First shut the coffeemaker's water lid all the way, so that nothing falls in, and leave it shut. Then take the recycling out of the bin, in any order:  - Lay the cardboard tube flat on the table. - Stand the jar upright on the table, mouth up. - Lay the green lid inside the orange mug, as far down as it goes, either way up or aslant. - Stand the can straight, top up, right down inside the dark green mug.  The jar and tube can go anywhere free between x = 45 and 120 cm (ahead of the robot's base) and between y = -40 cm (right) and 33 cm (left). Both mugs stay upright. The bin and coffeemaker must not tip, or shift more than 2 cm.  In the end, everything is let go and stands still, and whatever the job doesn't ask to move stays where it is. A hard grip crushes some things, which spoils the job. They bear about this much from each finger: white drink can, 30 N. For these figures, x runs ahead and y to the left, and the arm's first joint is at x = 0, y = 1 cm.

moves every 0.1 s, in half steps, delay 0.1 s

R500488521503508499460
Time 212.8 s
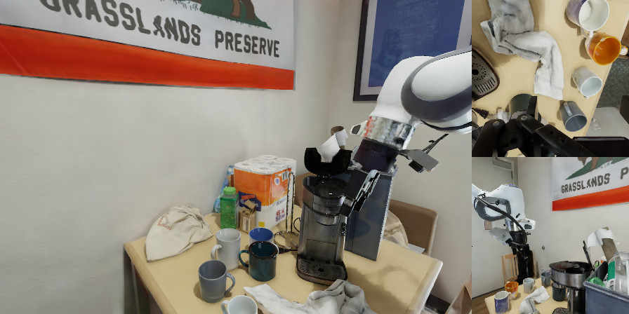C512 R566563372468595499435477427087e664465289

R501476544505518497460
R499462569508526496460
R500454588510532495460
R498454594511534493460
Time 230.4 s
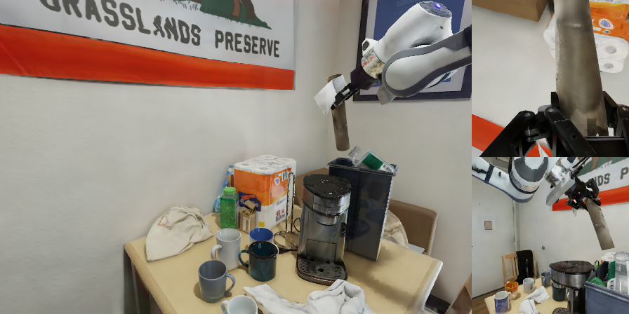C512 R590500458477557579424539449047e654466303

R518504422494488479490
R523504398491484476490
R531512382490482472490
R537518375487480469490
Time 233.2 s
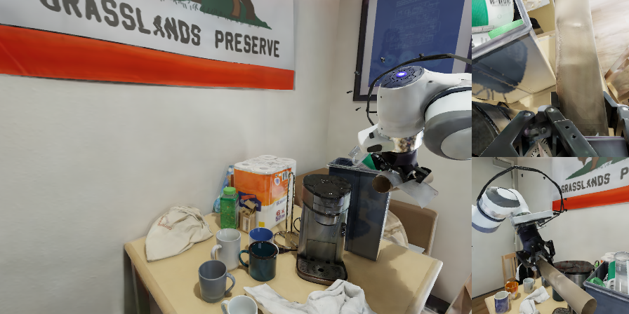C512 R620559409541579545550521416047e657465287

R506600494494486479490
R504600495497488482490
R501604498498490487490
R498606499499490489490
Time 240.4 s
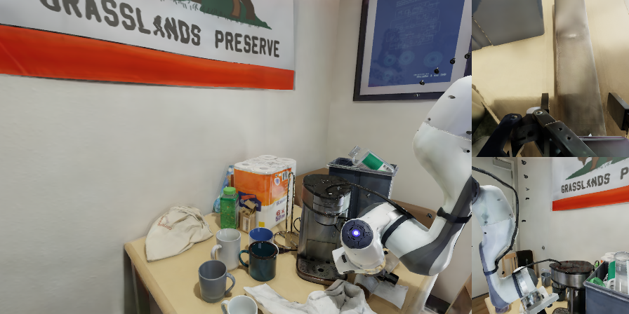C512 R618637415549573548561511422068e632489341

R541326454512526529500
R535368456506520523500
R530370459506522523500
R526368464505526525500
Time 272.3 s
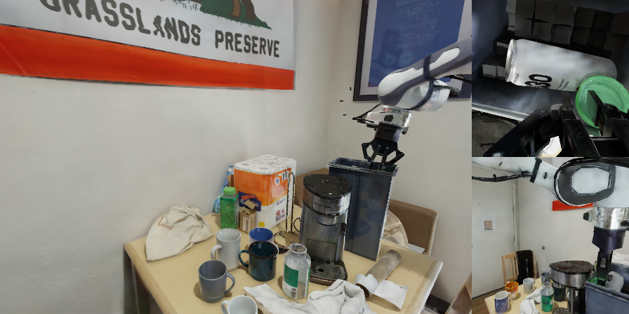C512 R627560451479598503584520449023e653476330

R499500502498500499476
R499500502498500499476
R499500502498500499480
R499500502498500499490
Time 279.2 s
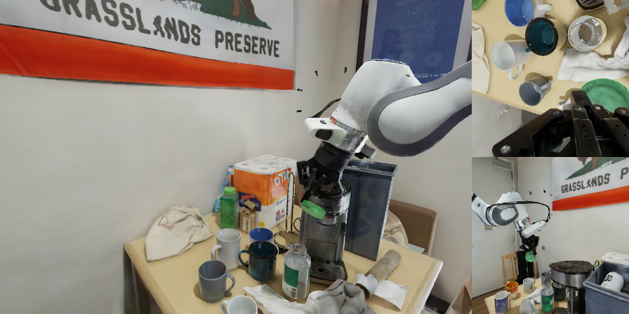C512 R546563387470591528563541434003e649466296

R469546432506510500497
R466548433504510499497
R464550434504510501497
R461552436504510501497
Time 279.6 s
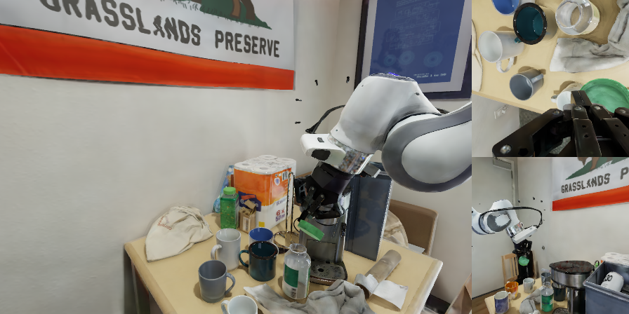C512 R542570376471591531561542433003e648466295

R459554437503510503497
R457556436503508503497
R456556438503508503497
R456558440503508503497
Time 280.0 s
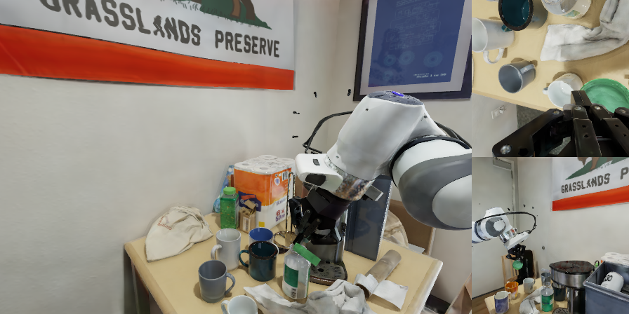C512 R537578366472590533559543432003e645466297

R455558444503510503497
R453564450503508505497
R450566457503508505497
R456546474501506504497
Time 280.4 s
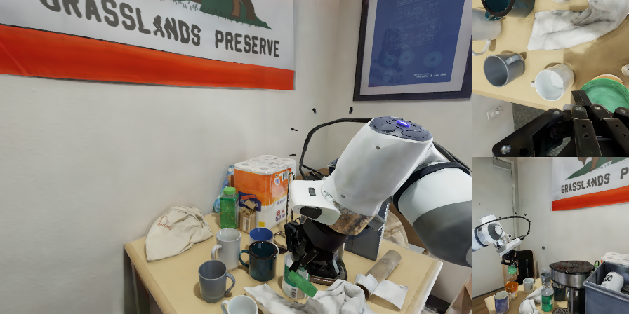C512 R533588356473590535557544431003e641468301

R455544484501506504497
R456538495503506505497
R459536498503506505497
R464532501503506503497
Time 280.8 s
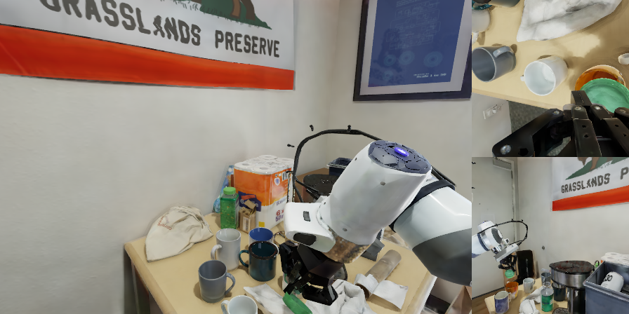C512 R529596351472590535556544430003e636470307

R467528504503506503497
R469522507506504502497
R472516510506504502497
R474514511506506502497
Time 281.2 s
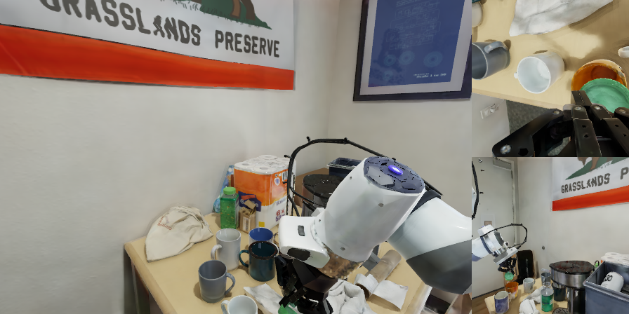C512 R527601349472590534556544430002e632472311

R475512513506506502497
R477512514506506502497
R477512514508506502497
R481508515508504500497
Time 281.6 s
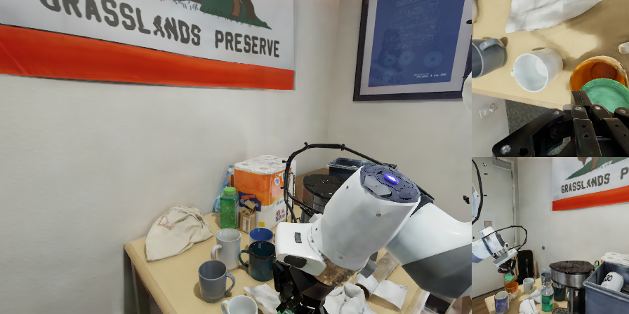C512 R526604348472590534555544429002e630473313

R483502516508504500497
R484498518506504500497
R484494518508506500497
R486494519508506500497
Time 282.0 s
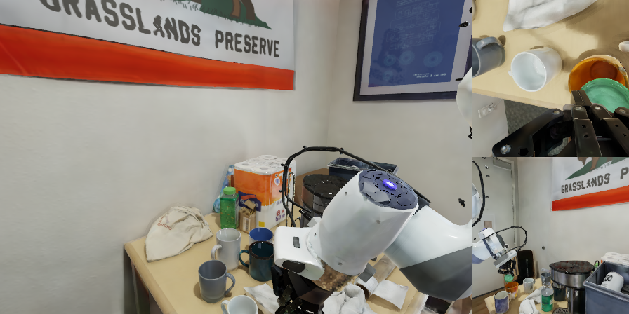C512 R525605348472590533555544429002e629474314

R486494519508506500497
R487496515506504502497
R491498510
R496500505
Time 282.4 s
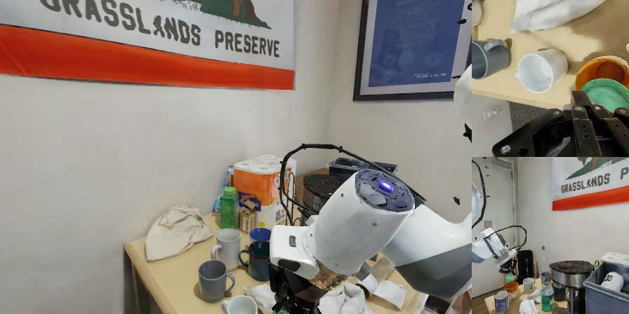C512 R523604350472589537554546429002e628475314

hold
hold
hold
hold
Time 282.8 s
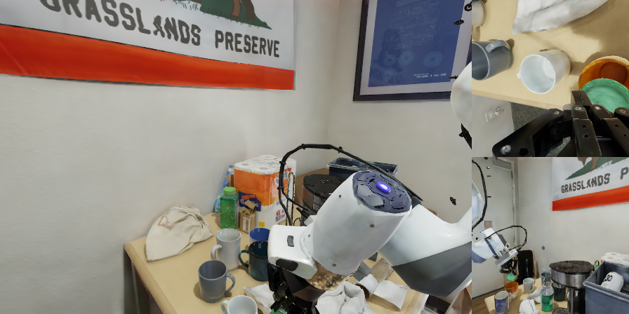C512 R523604350472588537553547429002e628475314

R499520497
R499542497
R497560497
R493570496
R490566497
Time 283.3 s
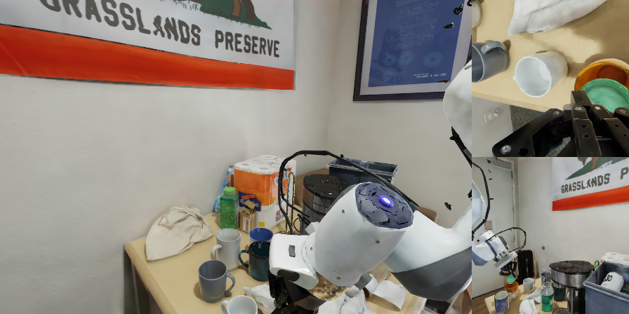C512 R524609350472588538553547430002e625477316

R490560497
R490540499
R492534498
R492528498
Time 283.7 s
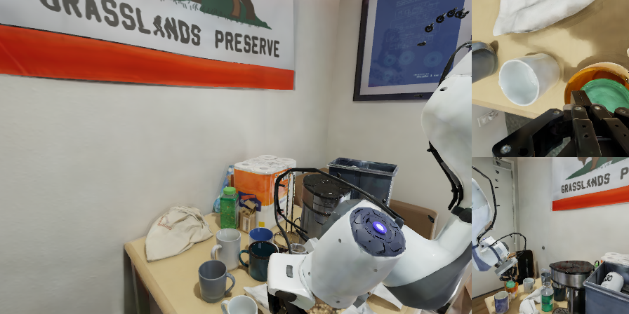C512 R523618350472588538553547430002e621481320

R494526498
R495522496
R497520497
R497518497
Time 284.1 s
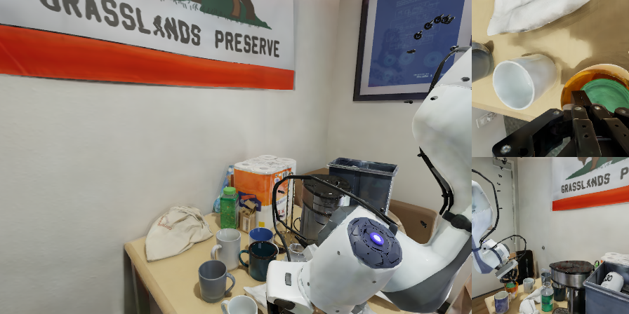C512 R523622350472588538553547430002e618483321

R497520497
R497520497
R497520495
R497514495
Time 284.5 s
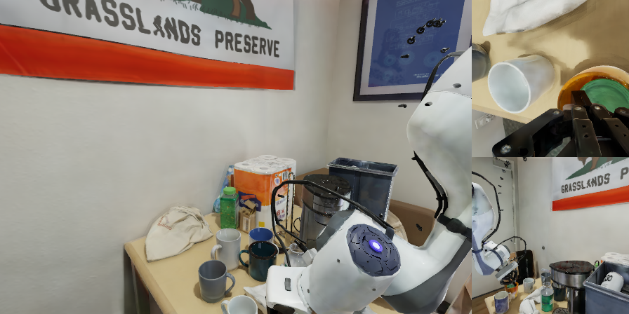C512 R523624350472588538553547430002e617484322

R497508495
R497504495
R497502497
R499500496
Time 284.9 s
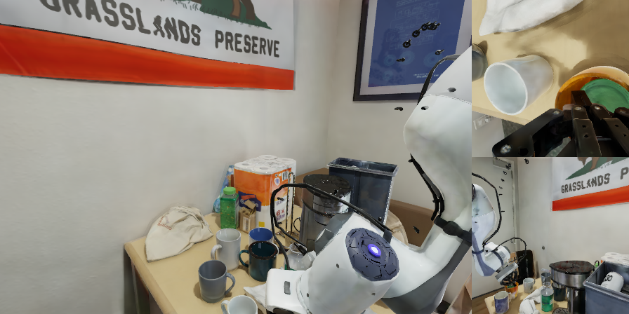C512 R523626350472588538553547430002e616485323

R499500496
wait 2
R501502498498500499514
R501500498498500499507
R501500498498500499505
hold
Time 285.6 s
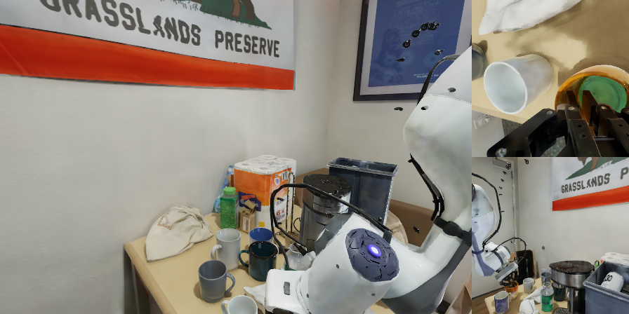C512 R523626350472588538553547430011e616485323

hold
hold
hold
hold
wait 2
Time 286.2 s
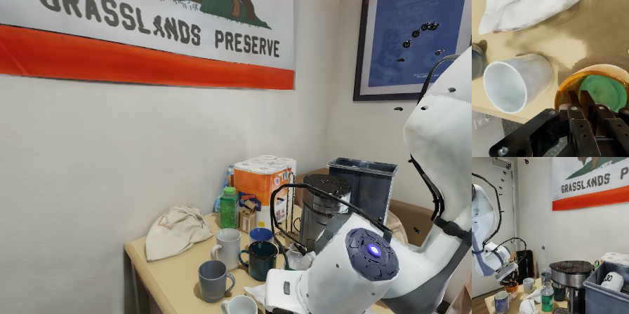C512 R522626350472588537553547429009e616485323

hold
R506472495
R509442490
R517404486
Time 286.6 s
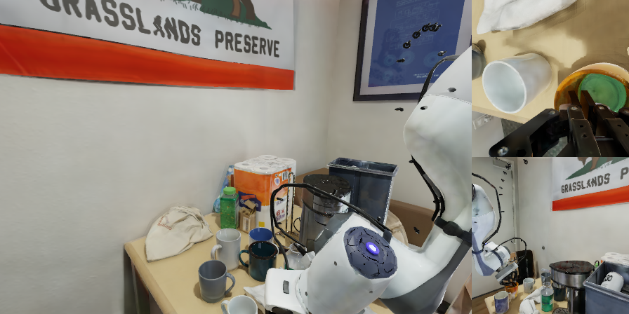C512 R522625349472589536553546428009e617484322

R526374483
R547354496501506503540
R566346510499512504540
R585350535496520507540
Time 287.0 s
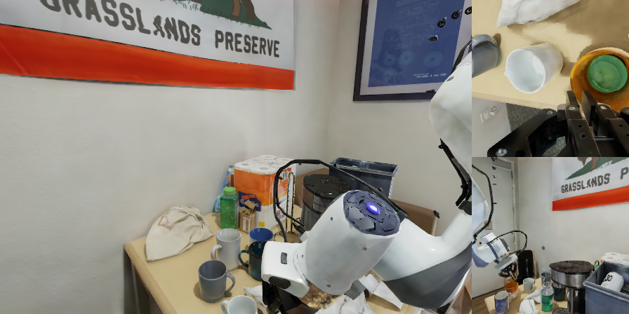C512 R521609348471589534551545426017e624478316

R599358552493528508537
R607366561493532508527
R607370561491532508517
R604374557491532510508
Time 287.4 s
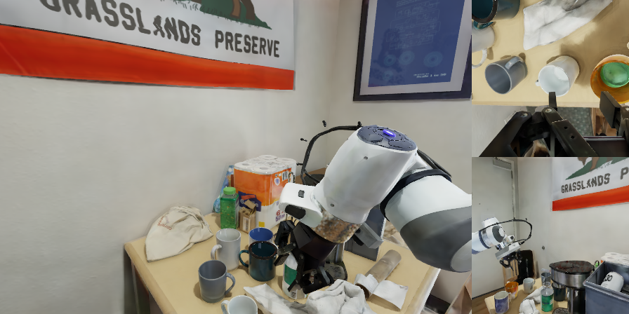C512 R529588357471590533536542417055e639469303

R604378557489534507500
R609386561488536505500
R606394562486536504500
R599412558484532503500
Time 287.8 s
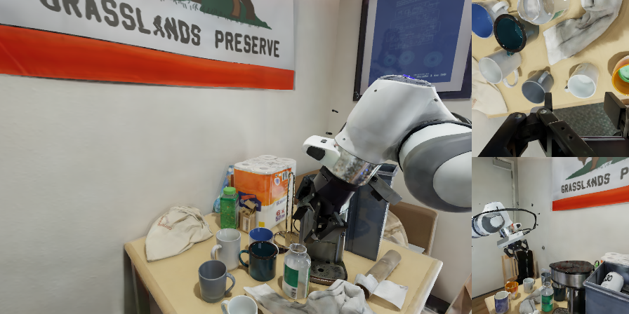C512 R541568370469589533516539409059e650465291

R592426556484530503500
R579444550484526503500
R567456546484522503500
R563466547485520502500
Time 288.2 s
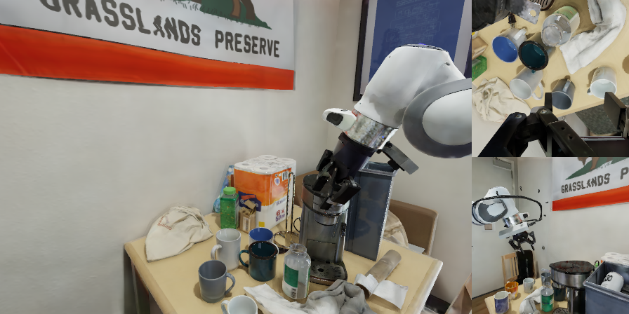C512 R554556382469589533498534406059e658465286

R562472549485520502500
R563476553485520502500
R564480556485520502500
R566486558485518502500
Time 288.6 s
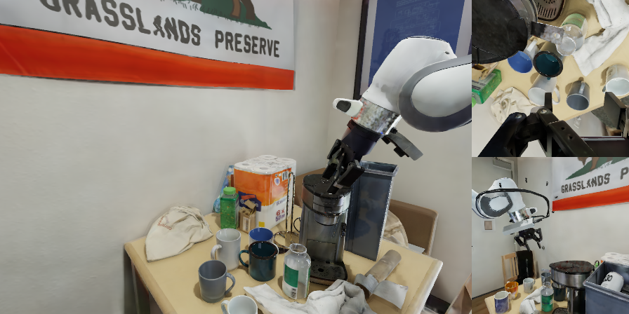C512 R562551392468590531485528405059e660465287

R563490560485518502500
R561496561483516501500
R558502564483516501500
R555504565483516501500
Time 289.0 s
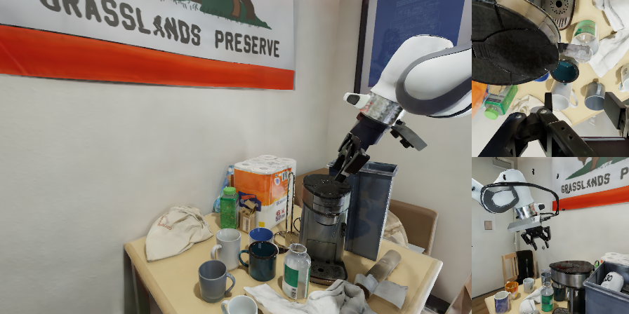C512 R572547403468590531474523406059e660465289

R553506567483516501500
R552506569483516501500
R552506569483516501500
R552506569485516502500
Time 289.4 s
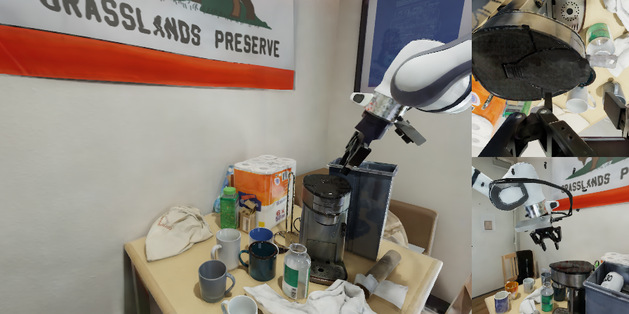C512 R581547414467590530464517408059e659465294

R550506568485516502500
R550506568482516503500
R550506568482516503500
R549506570482514503500
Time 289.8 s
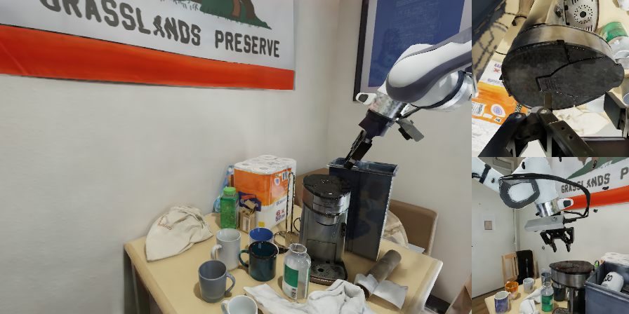C512 R590546426467590529453511412059e657466300

R549506570482514503500
R549506572482514503500
R547506571482516505500
R546508573484516505500
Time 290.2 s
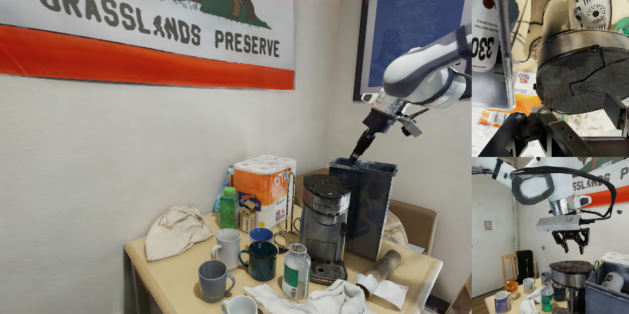C512 R599545437467590528445505417059e655467307

R546510573484514505500
R544514573482514503500
R543516572482512503500
R526514552485508502500
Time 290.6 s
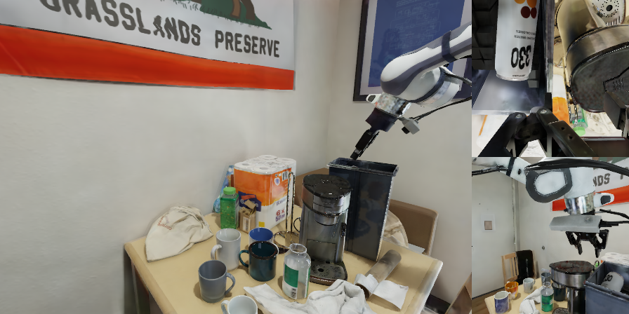C512 R608545449466590528437500423059e653469315

R521516548487506502500
R519516541487506502500
R518516537487506502500
R516516530487504502500
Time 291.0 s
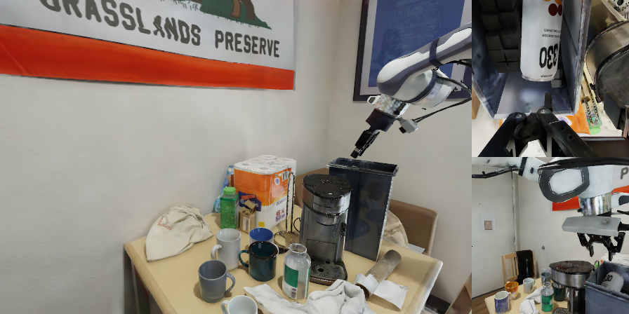C512 R612546457466590527432496426059e651472322

R511516524487504502500
R509516519489502501500
R506514514489502501500
R505514510489502501500
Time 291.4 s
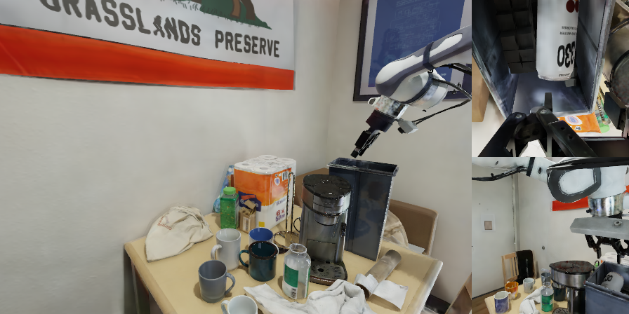C512 R615547462465590527430495428059e650474326

R506514508489500501500
R506514508487502500500
R506514508487502500500
R503514505489500501500
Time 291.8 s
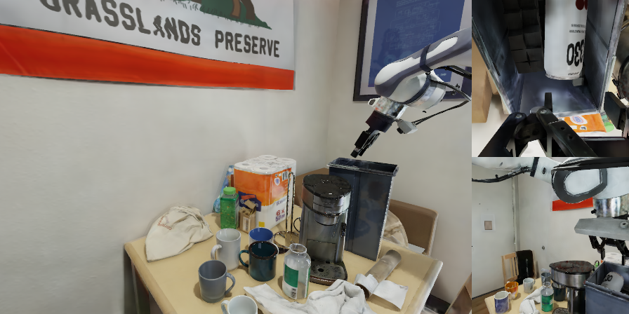C512 R617548465465590527429494429059e650475329

R500512500489500501500
R497512495489500501500
R497510491489500501500
R497510489489500501500
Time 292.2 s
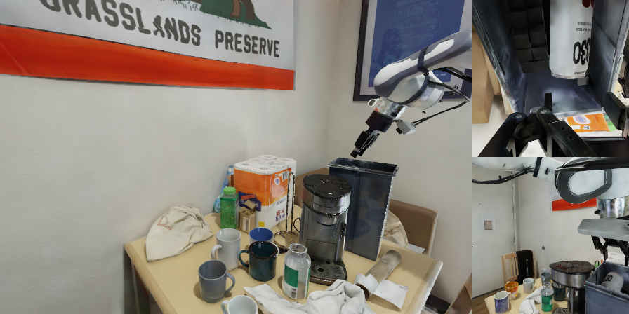C512 R617548467465590527429493430059e649476330

R497510489489500501500
R498508493492500500500
R497506497
R496504499
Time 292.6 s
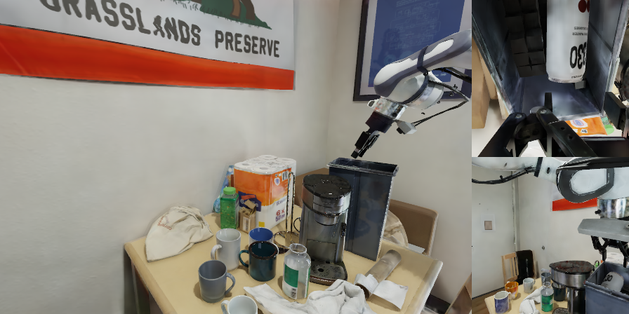C512 R617549466465591523430491429059e649477331

hold
hold
hold
hold
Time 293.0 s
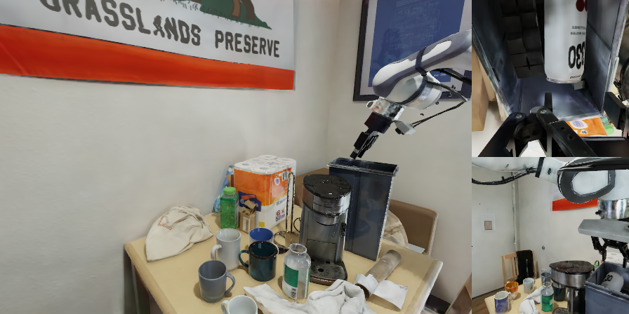C512 R617549466465591522429490430059e649477332

R503500497
R503500497
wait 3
R501522503497500497500
R501542509494498494500
R499544510494500494500
R499550516494500494500
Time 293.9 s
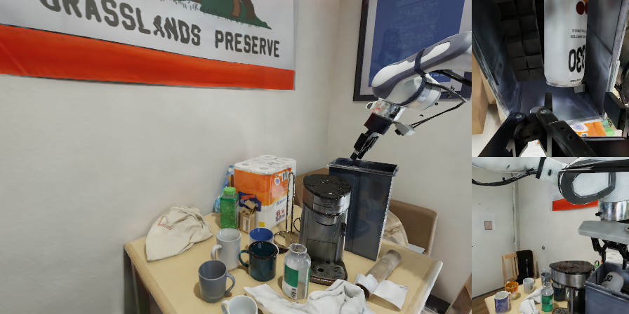C512 R617552465466592521429489430059e649478333

R497546518494500494500
R496542520495500494500
R497528516
R498524514
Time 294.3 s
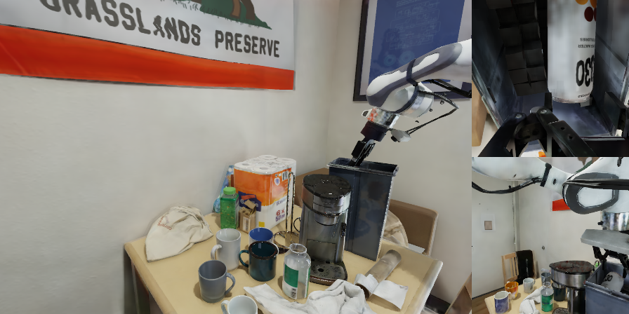C512 R616559466468593518429489430059e647480336

R498520512
R499518510
R498520512
R498516512
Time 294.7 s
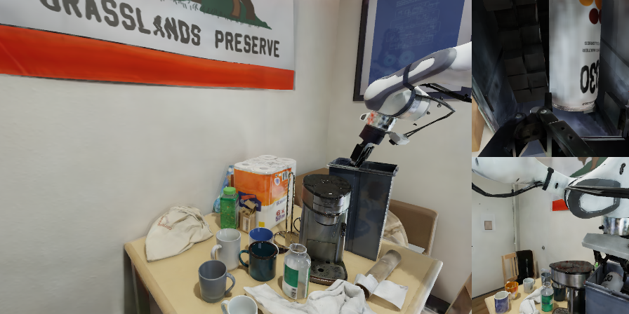C512 R616561467469593517429489430059e647481338

R498516514
R496518513
R495516515
R497512516
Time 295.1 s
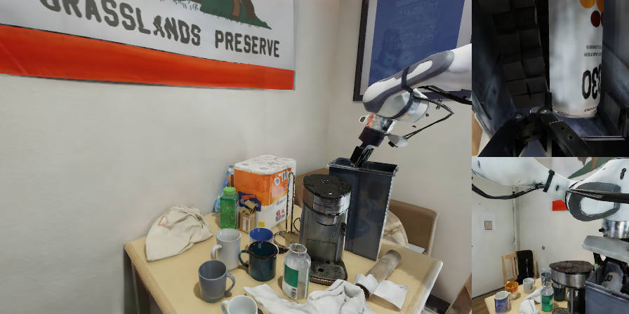C512 R616564467469594516429488430059e647482338

R497508516
R497506516
R497504516
R498504512
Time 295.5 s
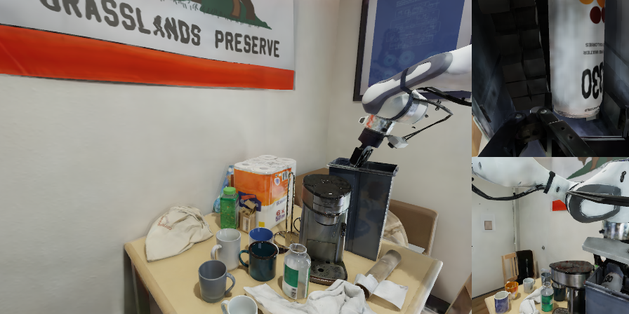C512 R616564467469594516429489431059e646482339

R500502508
R498500506
hold
hold
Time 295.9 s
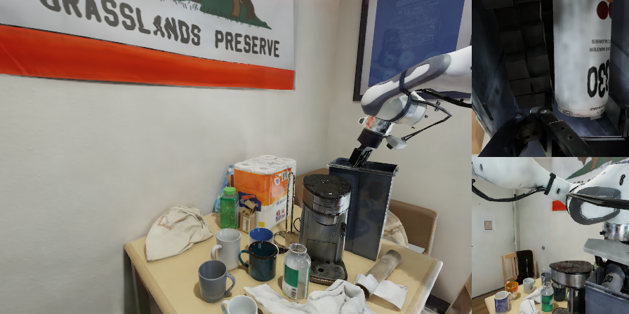C512 R616565468469594518429490431059e646482339

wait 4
R501500496
R504500495
R504500493
R504500493
R504500493500498500493
R504500493500498500493
R504500493500498500493
R504500493
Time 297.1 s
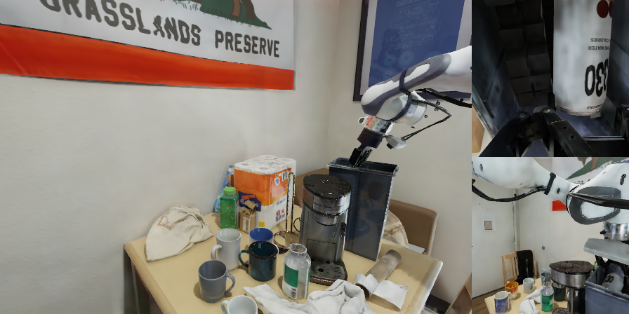C512 R616565469469593518429490430053e646482339

R504500493
R504500493
R504502493
R504500493
R504502493
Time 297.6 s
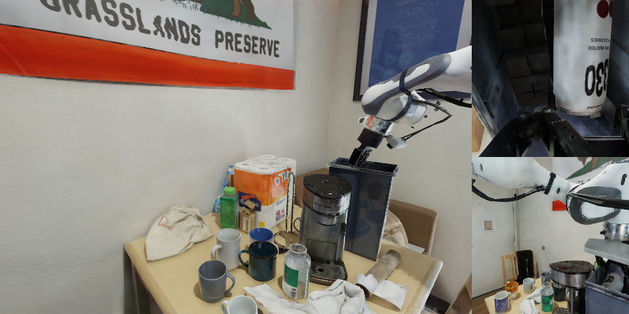C512 R616565469469593518429490430053e646482339

R504502495
R504502495
R504502495
R505478497503502503500
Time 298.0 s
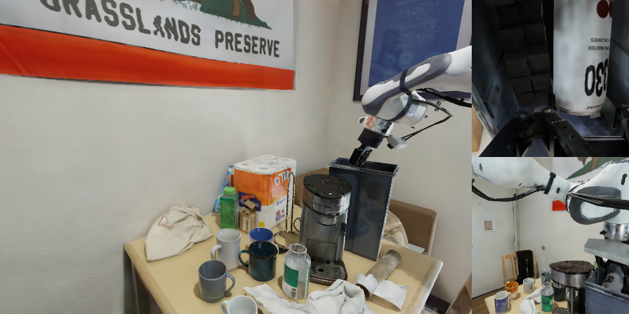C512 R616565468469593518430490430053e646482339

R504456499506502506500
R506424500513500512500
R504400499518500516500
R503370497523500522500
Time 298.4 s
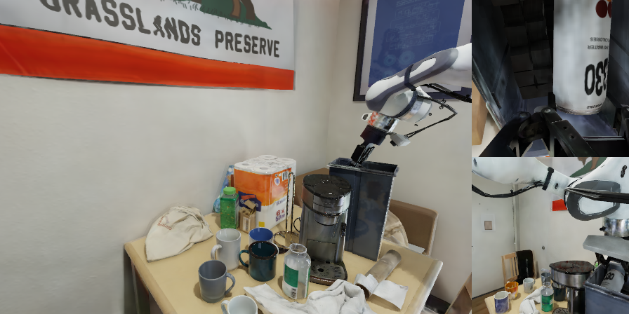C512 R617559468466592521430490430053e648480336

R500354492526500525500
R497344489530500526500
R498342487529500528500
R495364488526500523500
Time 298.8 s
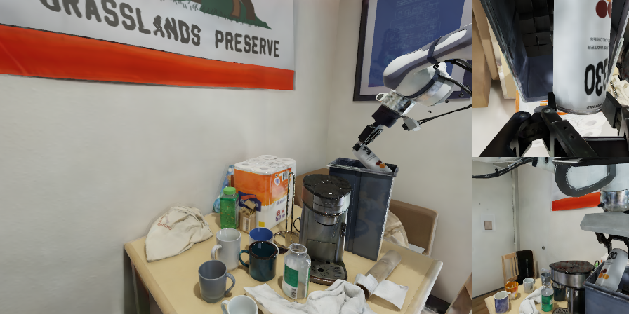C512 R619538468455583532431490429053e652474328

R493388489521500519500
R489432496515500513500
R485466502508500507500
R485488508
